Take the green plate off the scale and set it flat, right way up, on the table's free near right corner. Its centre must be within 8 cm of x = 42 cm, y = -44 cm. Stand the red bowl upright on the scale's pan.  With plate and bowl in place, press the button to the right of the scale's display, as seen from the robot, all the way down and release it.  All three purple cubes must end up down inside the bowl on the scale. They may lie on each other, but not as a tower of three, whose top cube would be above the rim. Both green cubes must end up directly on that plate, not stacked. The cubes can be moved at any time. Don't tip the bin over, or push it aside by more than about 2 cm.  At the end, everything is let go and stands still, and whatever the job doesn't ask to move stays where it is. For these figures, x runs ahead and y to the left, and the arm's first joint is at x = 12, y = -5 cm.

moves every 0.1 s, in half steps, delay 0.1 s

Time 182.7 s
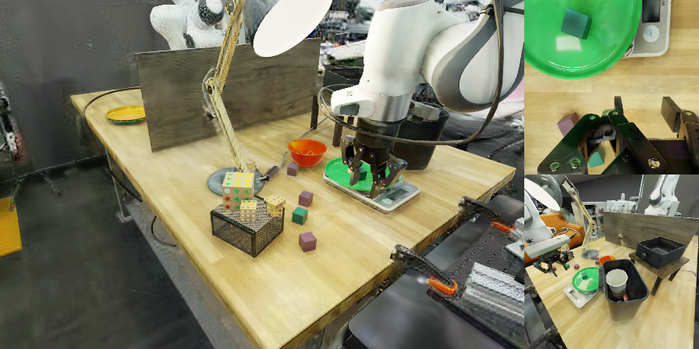C530 R554590386501599512562508422048e604430351

R405512462499474513500
R396504475499474513500
R393494492498476511500
R400488502498478511500
R420488510497482507500
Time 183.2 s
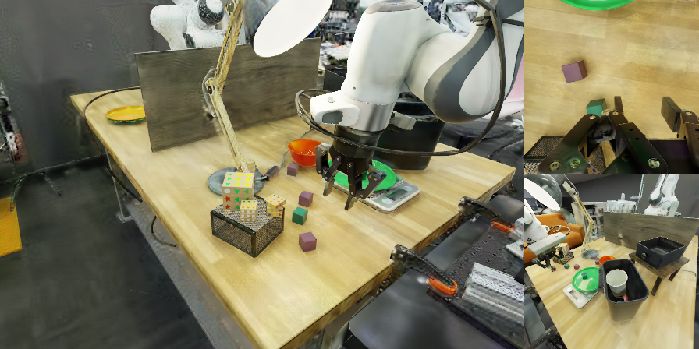C530 R538589380492599510571513431048e599432353

R436496517499488504500
R449502518500492500500
R456508516500494498500
R460510513500494498500
R465508510499494496500
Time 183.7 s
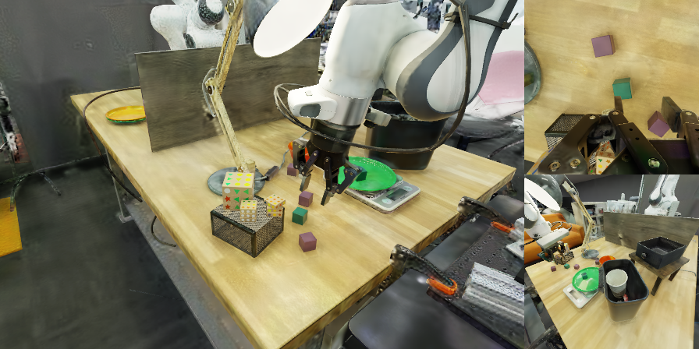C530 R528588381488599510573516434048e596433355

R475514508499496496500
R483516508499496496500
R489520507501496496500
R492524508501496496500
R492520508
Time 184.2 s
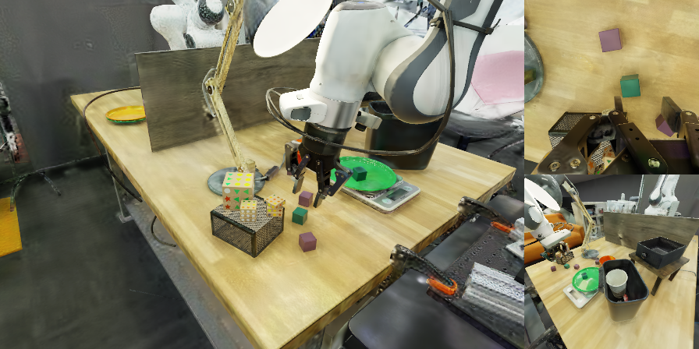C530 R526591382488599509574515434048e593435357

R489514507
R489508507
R489504507
R489502507
R489500507
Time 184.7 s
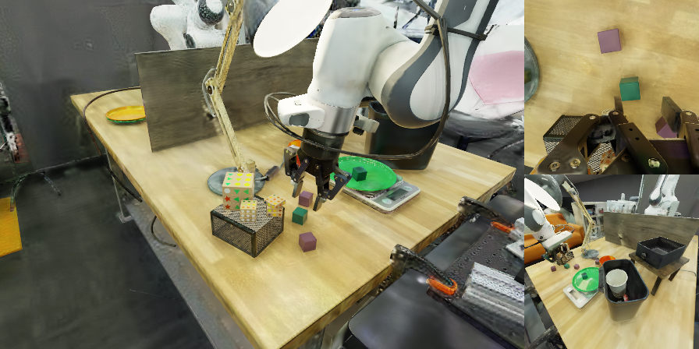C530 R526592382489599509575514435048e591436358

R491500506
R495502503
hold
hold
hold
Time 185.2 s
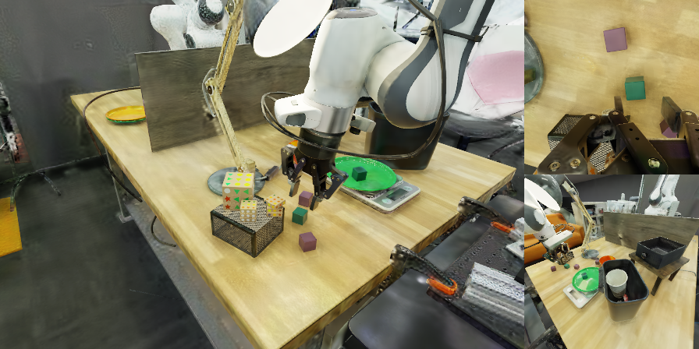C530 R525593383489599509575514435048e591437358

hold
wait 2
R502504502500492500500
R501510504500484500500
R500522508500476500500
R498532511500470500500
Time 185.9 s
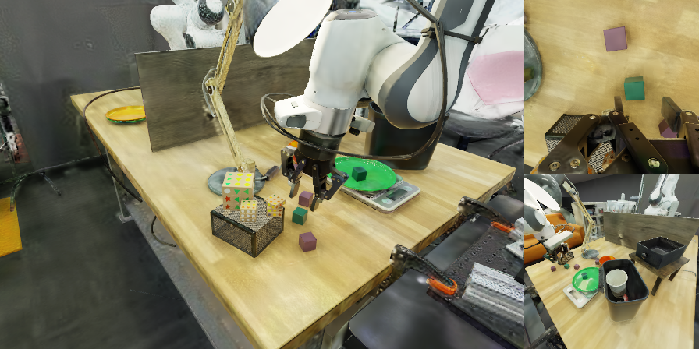C530 R525593382489599509578514439048e590437359

R496540511498476500500
R494540508498484502500
R491536504497488503500
R488528501498492502500
R487524499498494502500
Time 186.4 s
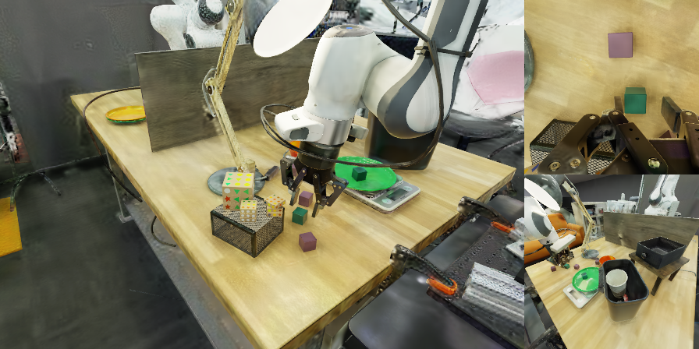C530 R526600384490599508583513445048e586441363

R488520501499496504500
R489520498
R489520498
R491514498
R491508498
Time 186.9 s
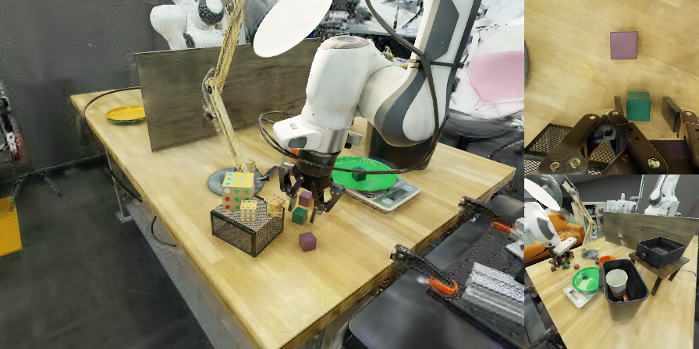C530 R525603385490599508584513447048e582443363

R491504498
R491500498
R493500495
R493498495
R495500497
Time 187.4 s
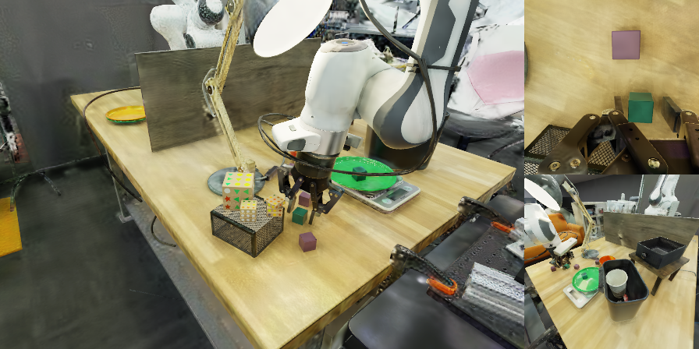C530 R524604385489599508584514447048e581444364

R497500497498500500460
R500500498500500500460
R500500498500500500460
R500500500500500500464
R500500500500500500473
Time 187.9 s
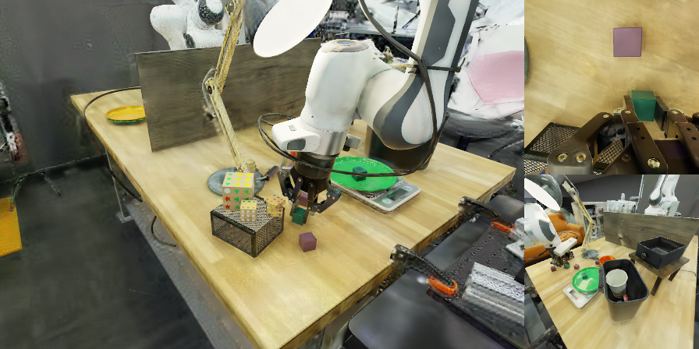C530 R524604384488599508583514447027e581444364

R500500500500500500473
R502500500500500500473
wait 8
R502480500
R502460500
R524444505498516498490
R552432513497530497490
R585440520499542494490
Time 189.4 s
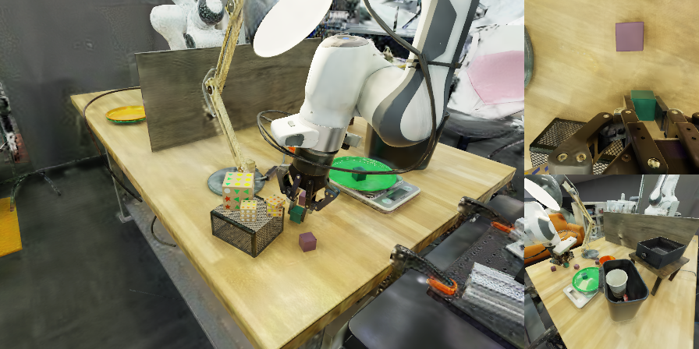C530 R523600384487599506579514441027e585442364

R607452521499546494490
R613464519497552495490
R611470520497556495490
R598468527497558497490
R590466533497558497490
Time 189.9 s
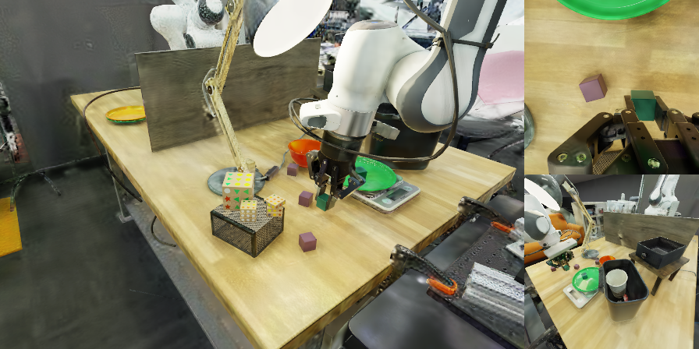C530 R541597389492599507558510419027e594437362

R579460541496558499490
R574458547495558497490
R569454550497558497490
R565452553497554495490
R559450552495554495490
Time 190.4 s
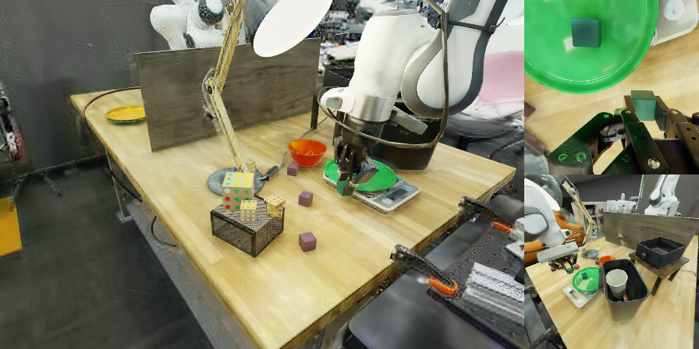C530 R552592399493600507522508403027e602433360

R555450551495554495490
R552452556495552495490
R546454559493552495490
R537458565493554495490
R530460569491556496490
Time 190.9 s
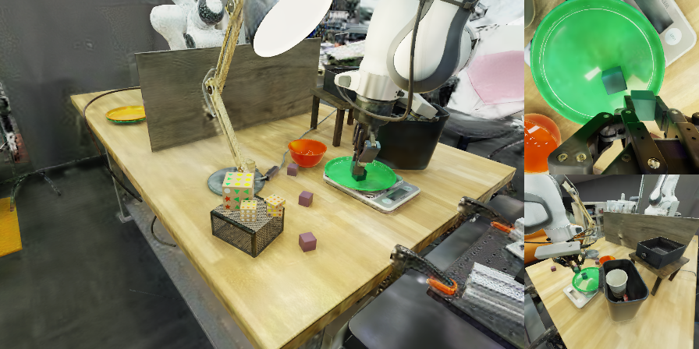C530 R560586411497600506487505401027e607431357

R524468577491556496490
R519474582491558496490
R513498577489554498490
R508520564489550498490
R502534547489540498490
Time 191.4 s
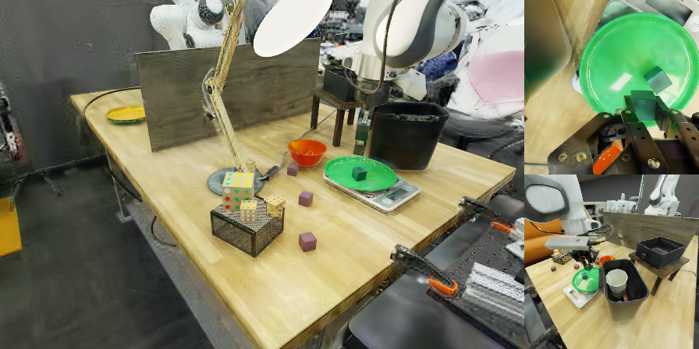C530 R564582427499600505455504411027e608432360

R498546527489530498490
R495546513489522498490
R495540507492518500490
R493534504494514499490
R493522504496510501490
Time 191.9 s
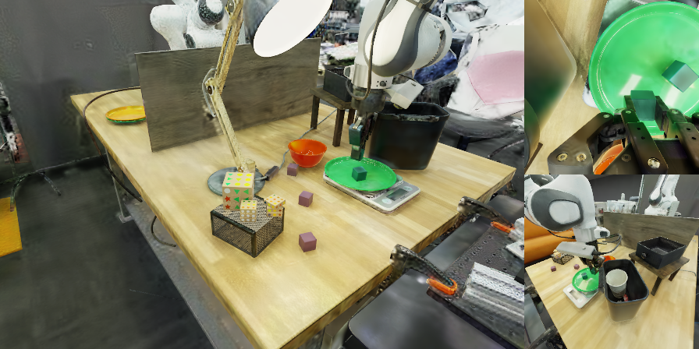C530 R565590430500600501441501419027e605436368

R490518502498506500490
R492516502
R492516502
R494518501
R494516501
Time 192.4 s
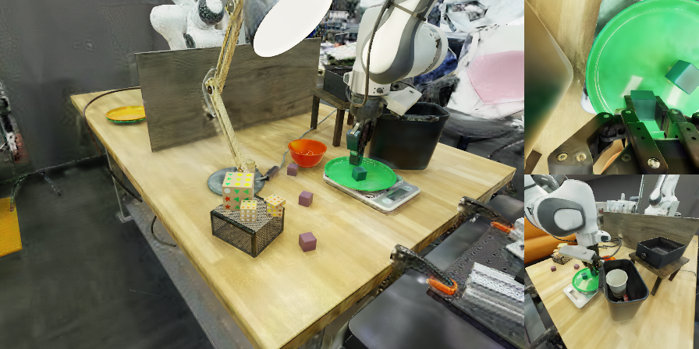C530 R565593430500600501439501421027e604438371

R494512501
R495506503
R495502503
R495500503
R496500501
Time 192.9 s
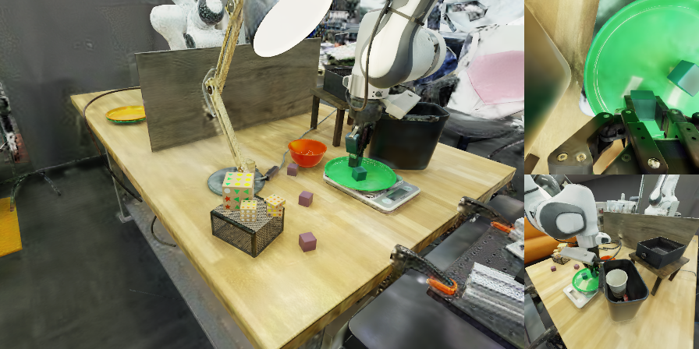C530 R564594431500600501439501421027e603438372

hold
hold
hold
R502500498498500500515
R502500498498500500515
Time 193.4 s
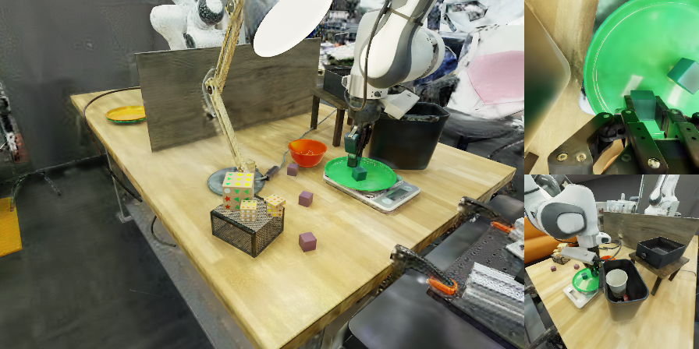C530 R564594431500600501439501421026e603439373

R502500500498500500515
R502500500498500500509
R502500500
R502500498
hold
hold
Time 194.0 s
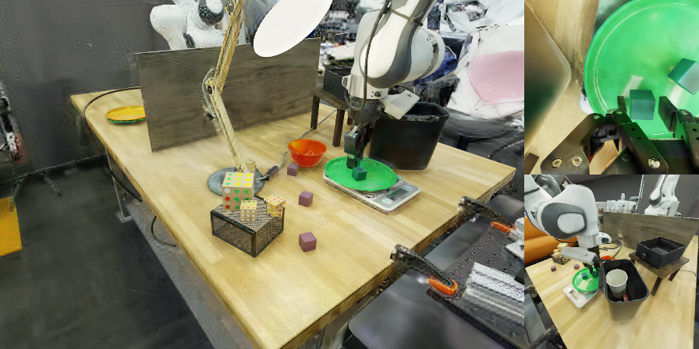C530 R564594431500600500439500421042e603439373

hold
hold
hold
hold
hold
hold
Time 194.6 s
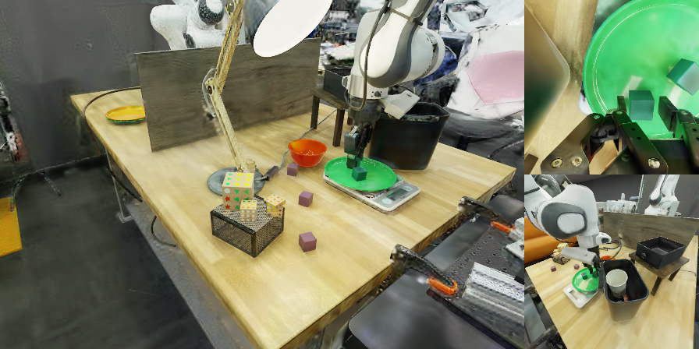C530 R564594430500600500439500421042e603439373

hold
R500478500
R500458500
R507438486509498494500
R516420470520496487500
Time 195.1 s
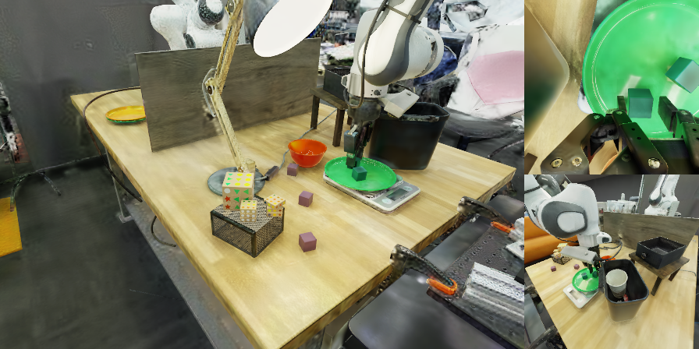C530 R564592431500600499439499421042e604437370

R529432440529494481486
R542448413536496477486
R543466392540496477489
R536478387541496480500
R519480385543496482500
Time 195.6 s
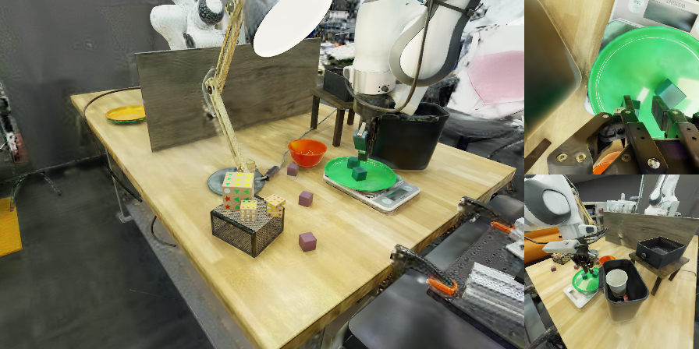C530 R569586420516597519447524419028e605432359

R507480388543496482500
R489474396545496482500
R473468401545496482500
R454470414544494484500
R440474427544492484500
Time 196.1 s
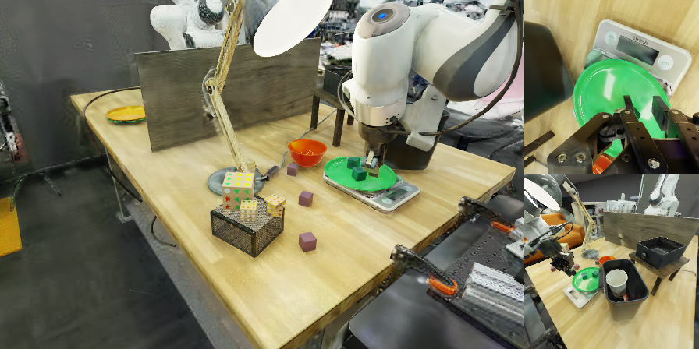C530 R567584401529586542456551426028e603430349

R431486450536494488500
R426498472529496491500
R435512484519500494500
R450530497512502497500
R464540504506504501500
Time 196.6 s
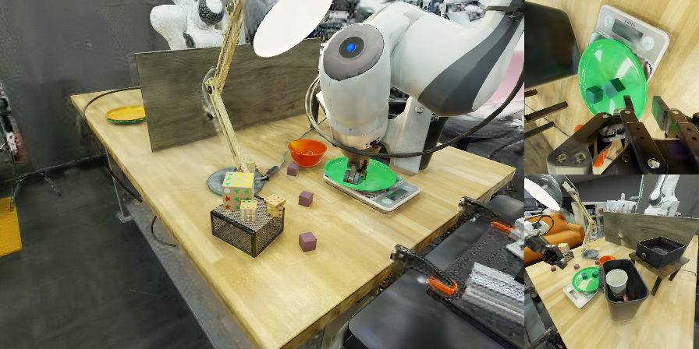C530 R555581395533575557465566434028e596431346

R473542508
R477536509
R481528508
R489522513505500503500
R495520515505500503500
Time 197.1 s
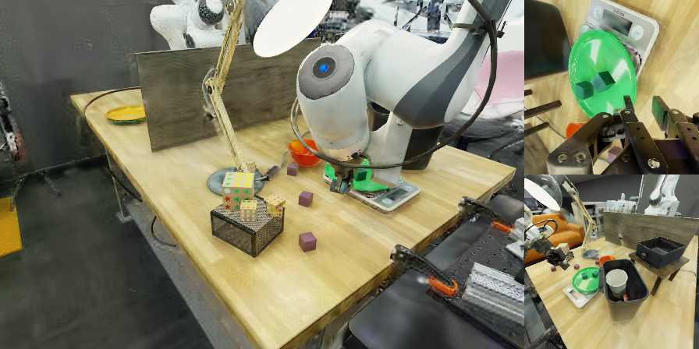C530 R552586396535575556464566434028e589435350

R500520516507498505500
R502522516507498505500
R501520514505498505500
R498516509505498505500
R495512507503498505500
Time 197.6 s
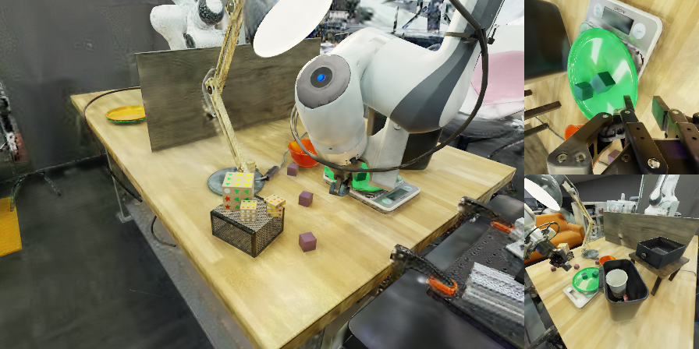C530 R553588398536574557465567435028e587436352

R495508505504498507500
R495508505504498507500
R497508505504498507500
R498508500
R499508496
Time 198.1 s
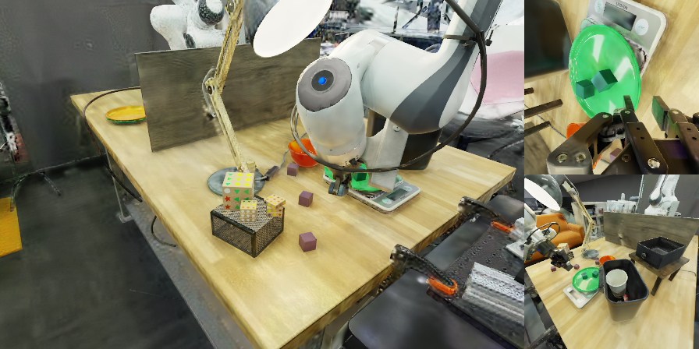C530 R552589399534574558464568436028e586437352

R501506494
R501502494
R501500494
R501498496
R502496498
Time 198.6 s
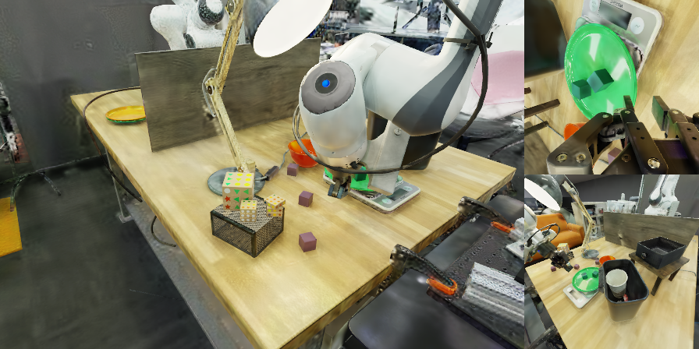C530 R552590398533574558463567435028e586437352

R502496500
R502496502
R500496502
R500496500
R500496500
R500496500
R500496500
R507516515
R514532527
R520540532
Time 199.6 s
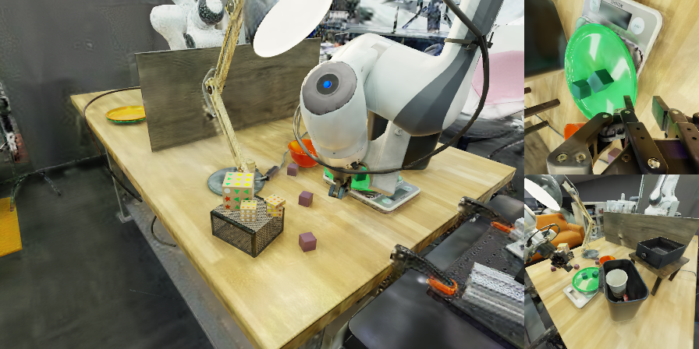C530 R552590400532574559463567436028e586437353

R519546529
R516548523
R508542519
R502538518
R497530515
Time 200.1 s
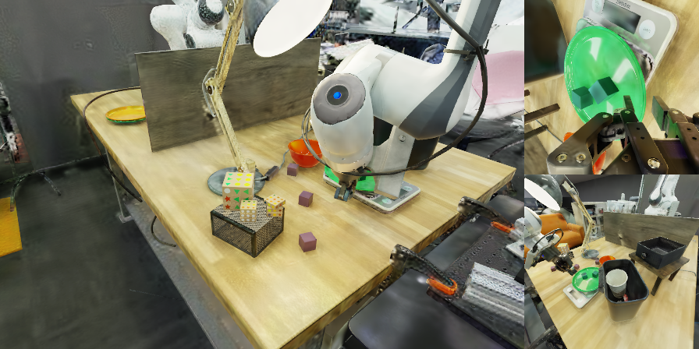C530 R556595403532574559464567436028e584439356

R494524512
R494520510
R492518508
R494518508
R494518508
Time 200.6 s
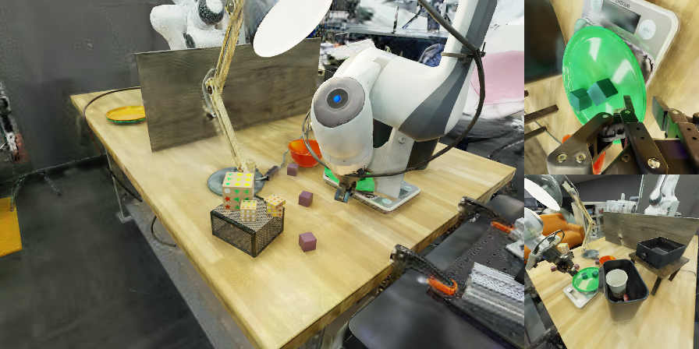C530 R556596404533574559463567436028e583440357

R495518507500502498472
R495514505500502498472
R496510501500502498474
R498502498500502500485
R500498498500500500494
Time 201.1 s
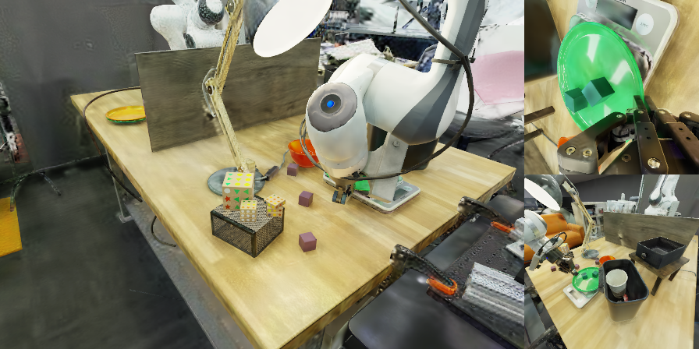C530 R556598405534574558463567436004e581442359

R499496496
R499496496
R501496496
R502496498
R502496498
R502496498
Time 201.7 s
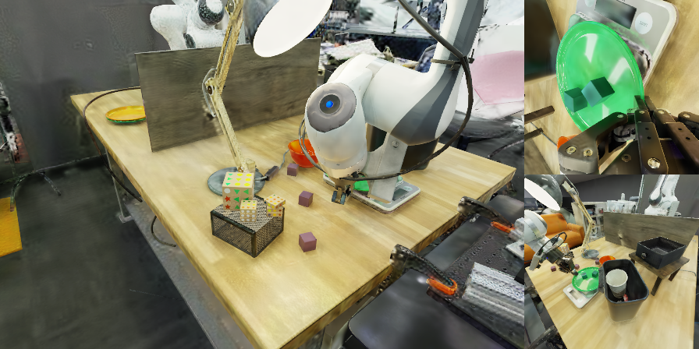C530 R555598405533574558463567435004e581442359

R502496500
R502488500
R502482500
R504466499
R504452501
R509454502
R513462501
R515470501
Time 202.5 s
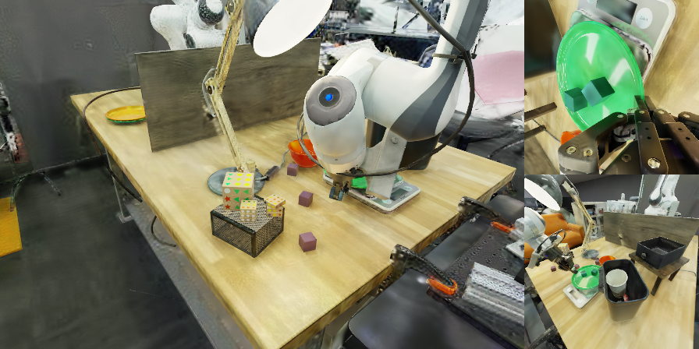C530 R554595405532575558462567436004e583440357

R516478498
R514482499
R515484501
R511484502
R509486502
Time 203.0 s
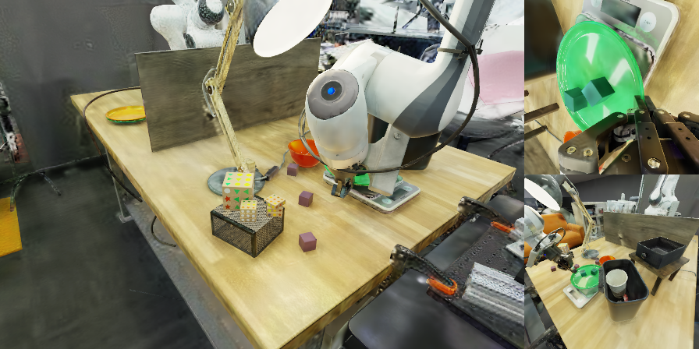C530 R555594405533575558462566435004e585439356

R505490503
R502496502
hold
hold
hold
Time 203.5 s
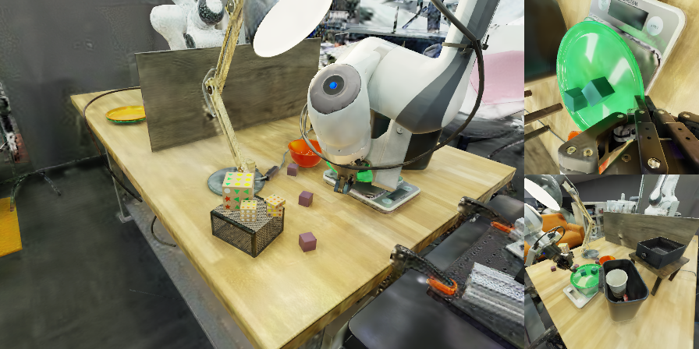C530 R556592405533574558463567435004e586438355

R498504500
R498504500
R498504500
R498504500
R498504500
R498504500
R510496490500506500496
R520486479500510500496
R540480458502520500496
R554472440502524500496
R564466430502528502496
R553466443505524503496
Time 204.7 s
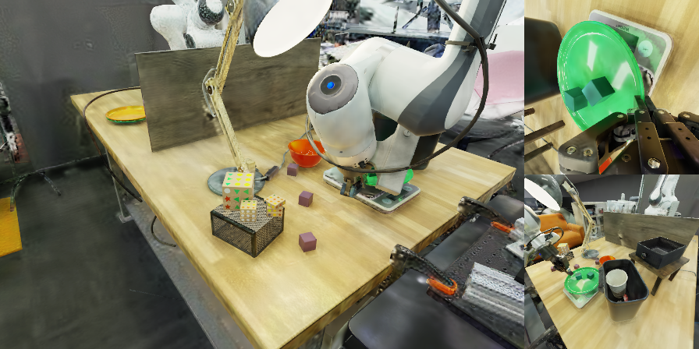C530 R563591398542575552457567439004e588436353

R557466444505526505496
R563466443505532505496
R570466437505536505496
R578464447507538505496
R585464458507540505496
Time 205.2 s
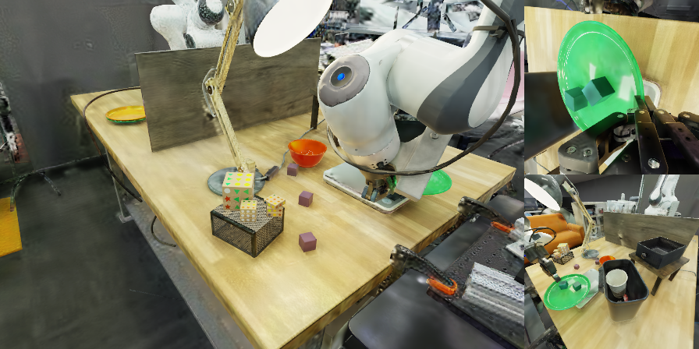C530 R575588387552574542446567448004e593433348

R583466469508536506496
R587466486508538506496
R593466501508542506496
R586470509507540505496
R586470517507542505496
